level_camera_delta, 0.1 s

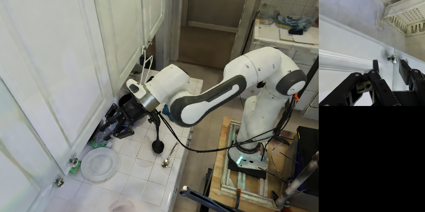R -188 661 473, -77 50 -39, 50 9 -86, 32. Camera 1214, 0 74 67, 100 0 0

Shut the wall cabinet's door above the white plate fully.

R526504499499500496499
